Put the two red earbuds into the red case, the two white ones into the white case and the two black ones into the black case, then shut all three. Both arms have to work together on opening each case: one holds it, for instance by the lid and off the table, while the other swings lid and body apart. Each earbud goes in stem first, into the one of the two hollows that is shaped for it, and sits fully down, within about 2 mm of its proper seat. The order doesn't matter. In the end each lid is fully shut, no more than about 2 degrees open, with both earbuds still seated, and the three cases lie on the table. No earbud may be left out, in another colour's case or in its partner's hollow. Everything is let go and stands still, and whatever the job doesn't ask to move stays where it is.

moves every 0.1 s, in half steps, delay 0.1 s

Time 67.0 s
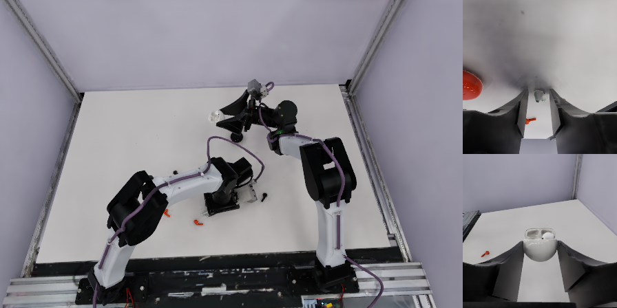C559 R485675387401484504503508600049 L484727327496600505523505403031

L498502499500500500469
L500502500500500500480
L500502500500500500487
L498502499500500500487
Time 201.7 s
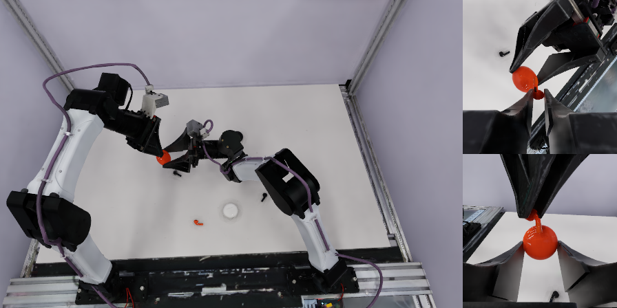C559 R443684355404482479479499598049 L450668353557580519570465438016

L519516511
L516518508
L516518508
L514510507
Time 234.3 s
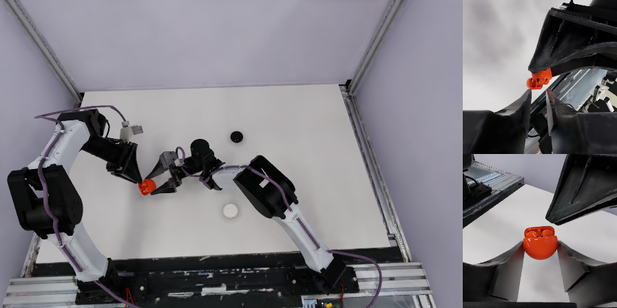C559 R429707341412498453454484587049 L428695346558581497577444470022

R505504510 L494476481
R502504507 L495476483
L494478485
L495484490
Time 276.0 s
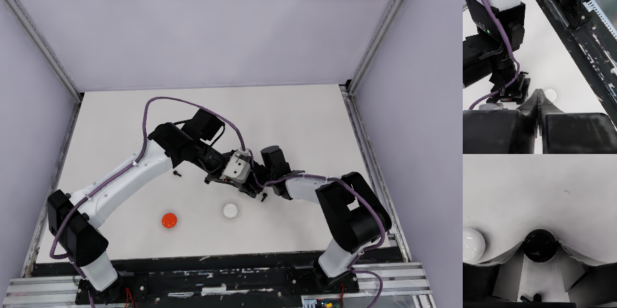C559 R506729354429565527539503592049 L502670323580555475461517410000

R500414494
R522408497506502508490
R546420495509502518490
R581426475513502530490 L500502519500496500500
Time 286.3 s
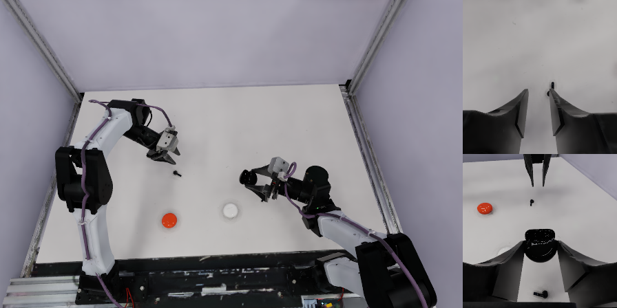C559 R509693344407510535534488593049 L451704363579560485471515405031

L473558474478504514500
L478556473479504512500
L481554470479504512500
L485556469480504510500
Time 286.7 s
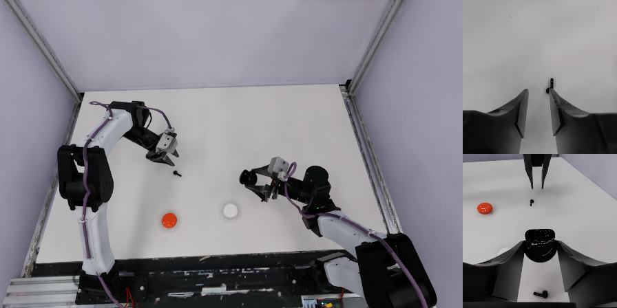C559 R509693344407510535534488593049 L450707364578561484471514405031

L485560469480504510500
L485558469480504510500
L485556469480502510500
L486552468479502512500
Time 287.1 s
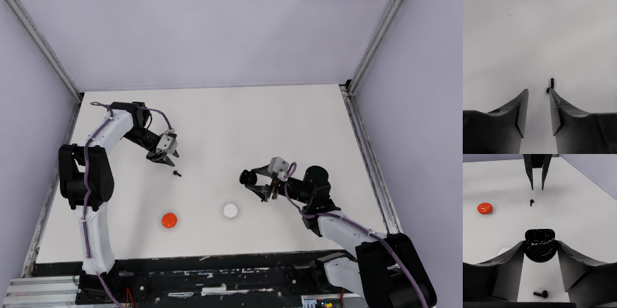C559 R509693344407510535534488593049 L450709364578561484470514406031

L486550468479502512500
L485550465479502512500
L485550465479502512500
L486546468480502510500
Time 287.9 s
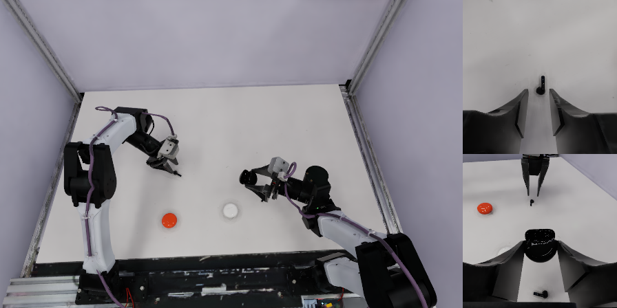C559 R509693344407510535534488593049 L448716361574563478469505405031

L501492496
L502494501
L501494503
L501494504
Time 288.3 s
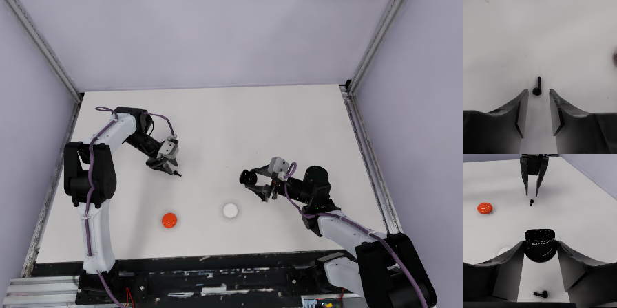C559 R509693344407510535534488593049 L448715360574563477468503405031

L501496504
L501496504
L502496505
L503496503
L503496503
L503496503
L503496503
L503496503
L503496503
L503496503
L503496503
L502510505
L502520505503498499500
L502522507
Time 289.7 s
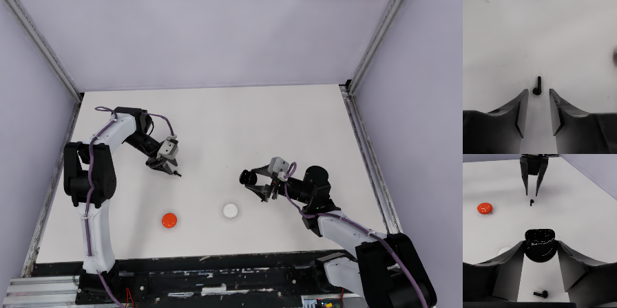C559 R509693344407510535534488593049 L447715360574563477468504405031

L501528503
L502530501
L501534498
L501536496
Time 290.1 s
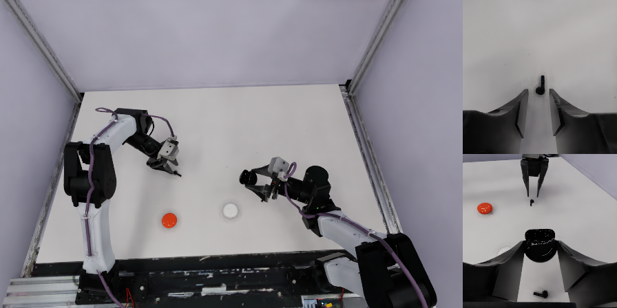C559 R509693344407510535534488593049 L448717361575563479468506405031

L501534496
L502536494494498500500
L500538494494498500500
L501536492494498500500
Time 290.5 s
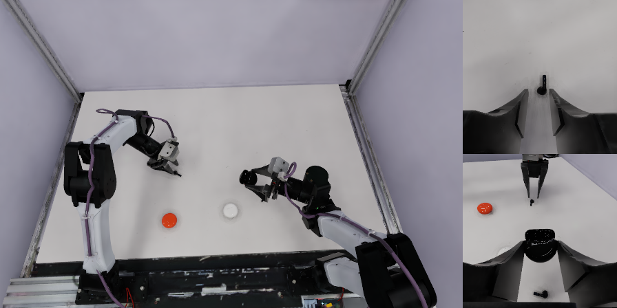C559 R509693344407510535534488593049 L448718362575563480468508406031

L501534490491498501500
L501530492492498499500
L501528492492498499500
L501526492492498499500
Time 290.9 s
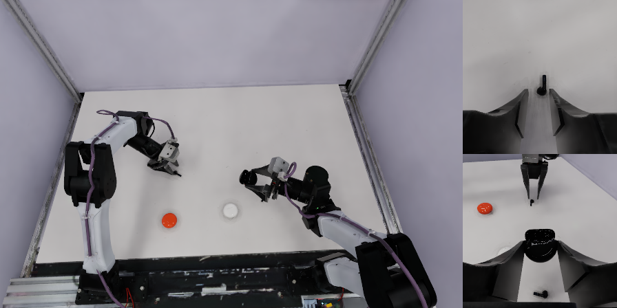C559 R509693344407510535534488593049 L448720362575563480468508406031

L501526492492498499500
L501522492492498499500
L500516494494498500500
L501504498
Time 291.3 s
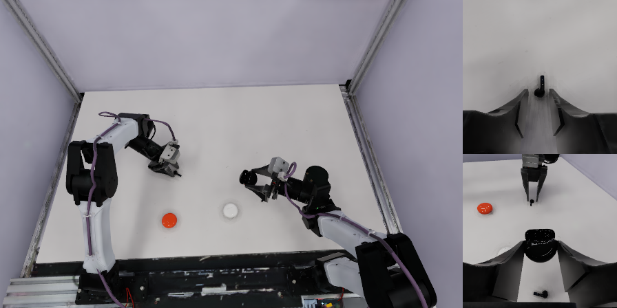C559 R509693344407510535534488593049 L448723361575563478468505405031

hold
hold
L500498500500500500469
L500498500500500500469
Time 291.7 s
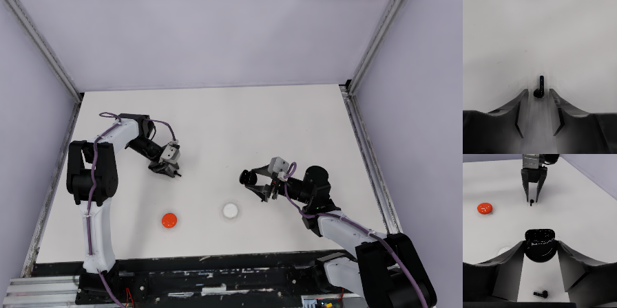C559 R509693344407510535534488593049 L448723361575563478469504405026

L501498498500500500480
L501498498500500500486
L501498498500500500486
L500498500502500501486
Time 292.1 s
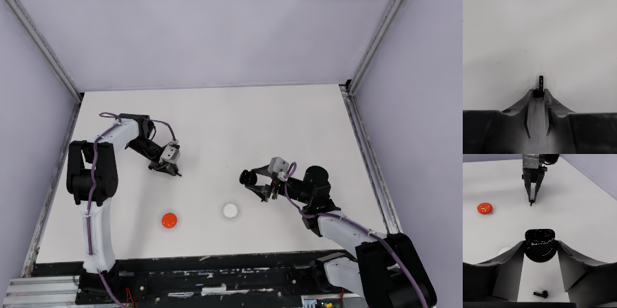C559 R509693344407510535534488593049 L448723361575563478469504405015

L500482500
L500468500
L499438502
L499410502
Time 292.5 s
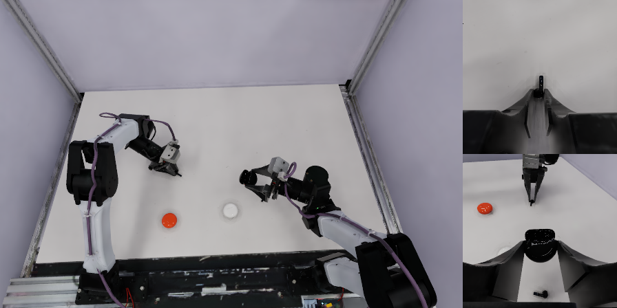C559 R509693344407510535534488593049 L448723360575562478470503405015

R493500508501494504490 L502406507513504505490
R487500514499488508490 L504410512527506507490
R461498533500480513490 L502394524542508513490
R434478549504472518490 L498380537553510518490
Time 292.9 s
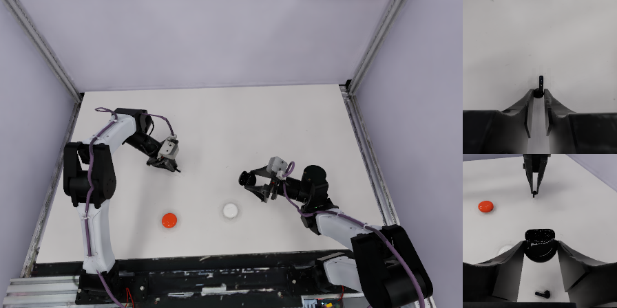C559 R508697344406512533532494595049 L448715361575563481470507405015

R416454566512472521490 L499370551555512523490
R404440570517472523490 L501366559555512523490
R404440564520472522490 L500360566555510523490
R406448563516474520490 L497360556549508523490
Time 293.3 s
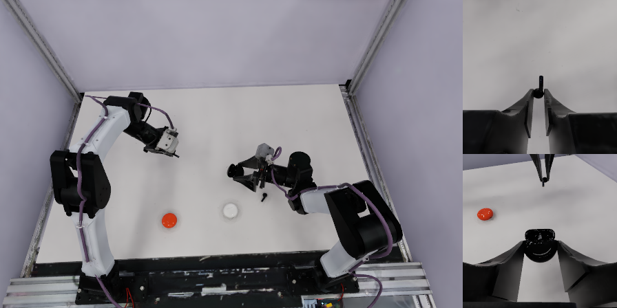C559 R497699354403507523523500597049 L449699368571570494465527410015

R409456561513476517490 L498360548550508526490
R409460560511478517490 L503356546554510527490
R409462560509478516490 L508386530550510526490
R409466560509478518490 L510412520548510525490
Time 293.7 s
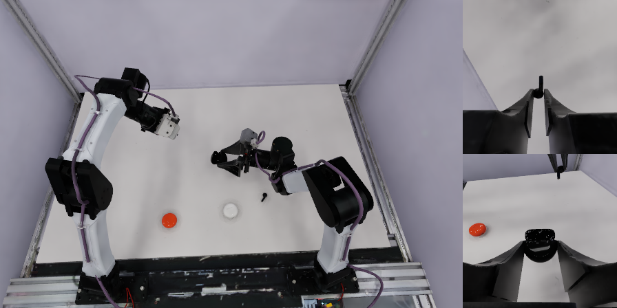C559 R484697364401500514514499599049 L450682377566575508460544420015

R409470560507476517490 L503444510535506521490
R410472558505476517490 L498454512531504515490
R411470554504472518490 L495462515524502510490
R413468550504470518490 L493468514520502509490
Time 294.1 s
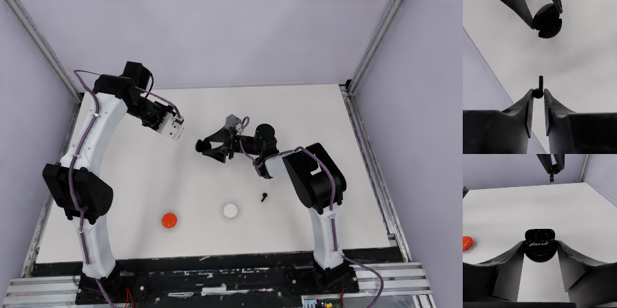C559 R473697374400495506506499600049 L452678377561578514455549425015

R434470537502470518490 L495470513518502508490
R457474521500472517490 L496470511518502508490
R478476503501480511490 L504486512517502506490
R487474494504486508490 L514502509516502503490
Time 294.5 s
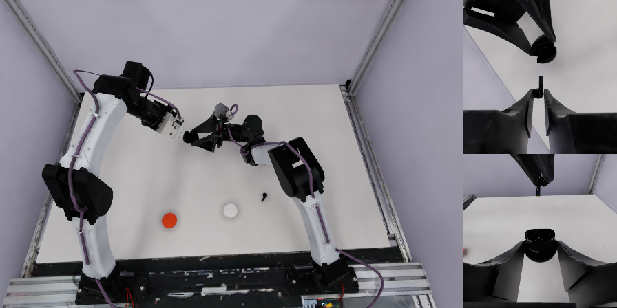C559 R462696383401486493493501600049 L451677378559579516454550427015

R493472491506492506490 L517522506510502501490
R493470495508494507490 L516536508
R492472497509496505490 L511526512
R492474499509498505490 L507514511
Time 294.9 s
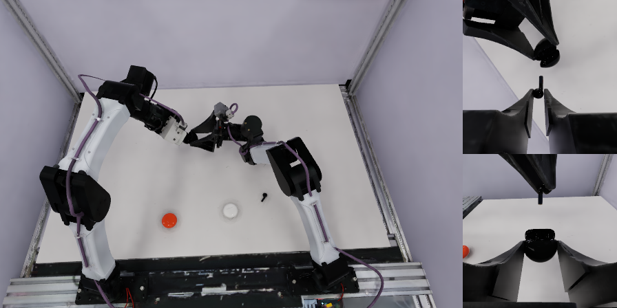C559 R461695382402485490489502599049 L453680378558579518452552430015

R494482500507498505490 L504500508
R494488498 L503498503
R494494498
R497502497
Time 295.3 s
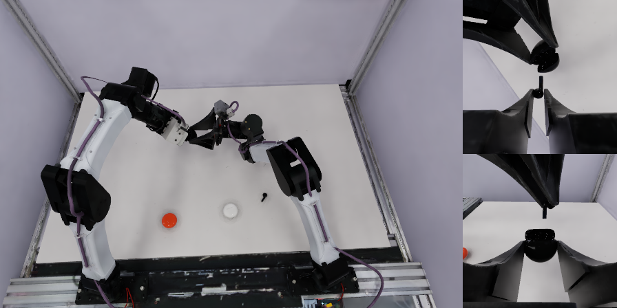C559 R461692382402483488489498599049 L453681379558579520452553431015

R497506497
R498508499
R498506499
R500504500
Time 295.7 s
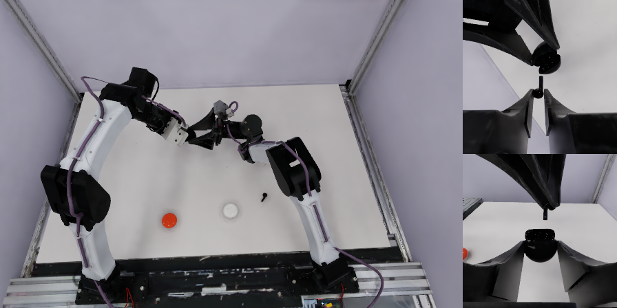C559 R460692382402483488488498599049 L453681379559579520452554431015

hold
hold
hold
L506502502509504503490
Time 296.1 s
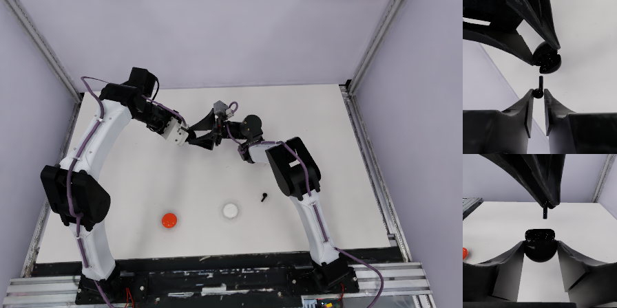C559 R460693382402483488488498599049 L453681379558579520452554430015

L510502501521508507490
L513506505519508507490
L515500512518506504490
L514498522515504501490
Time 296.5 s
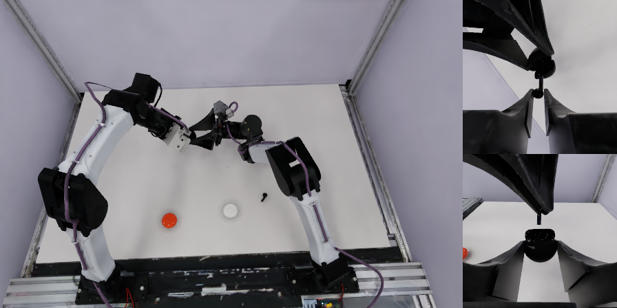C559 R460693382402483488488498599049 L454683377557579522450555433015

L509510518510502501490
L509514511506502502490
L511512510
L513508511
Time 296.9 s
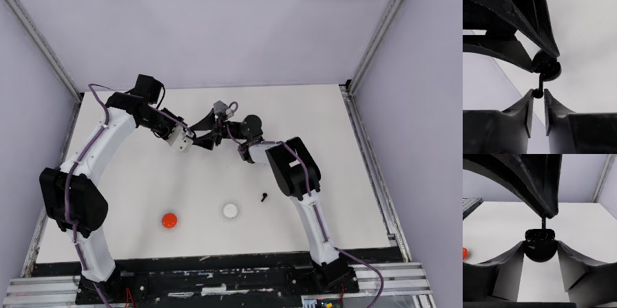C559 R460693382402483488488498599049 L456684378557579524449557436015

L512512508
L512518508
L510520508
L510520508
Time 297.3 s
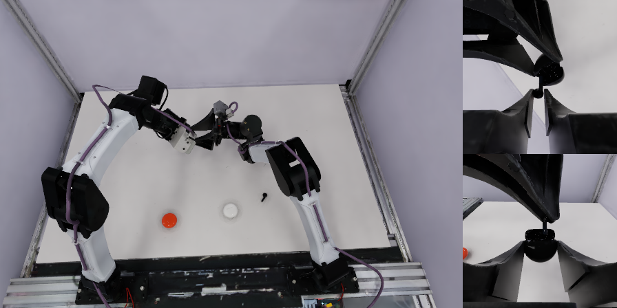C559 R460693382402483488488498599049 L458685379557578525448558437015

L510522508
L506520506
L504514508
L504510508
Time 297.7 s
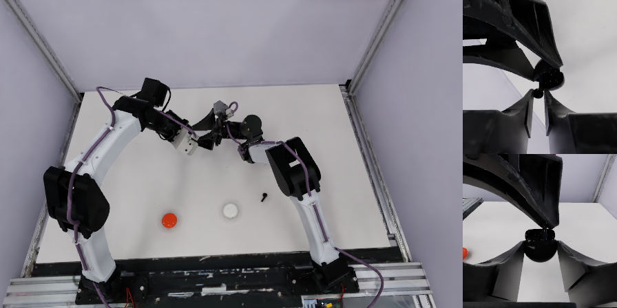C559 R460693382402483488488498599049 L459687379557578525448558437015

L502510507
L502510507
L500512506
L501512504
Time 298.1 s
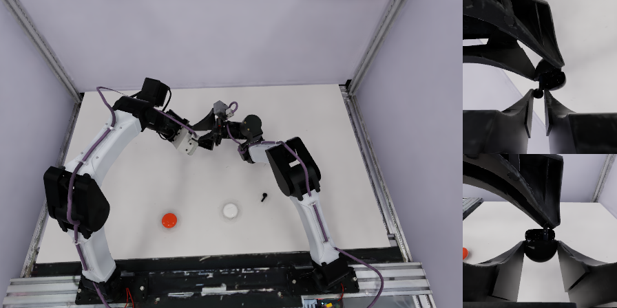C559 R460693382402483488488498599049 L459687379557578526449558437015

L501512504
L501512503
L501512503
L499512502
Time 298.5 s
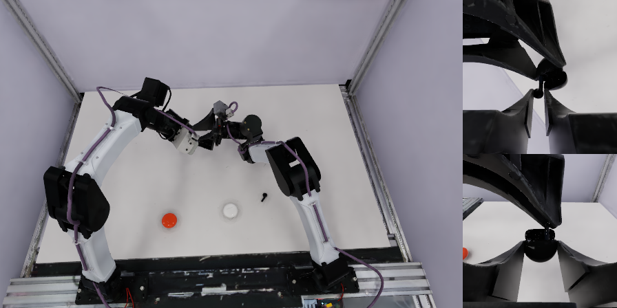C559 R460693382402483488488498599049 L459687379557578527449559438015

L499512502
L500506500
hold
hold
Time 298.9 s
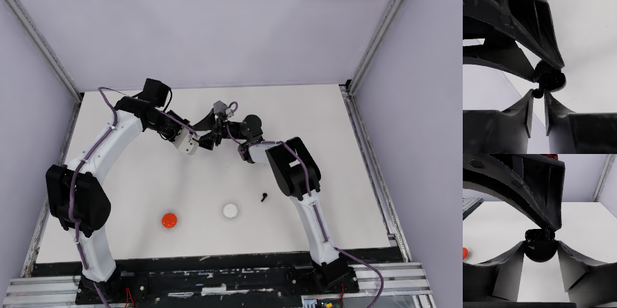C559 R460693382402483488488499599049 L459688380557578526448558437015

hold
L506498496
L509498493496498499490
L514494490
L515490486
L513488486
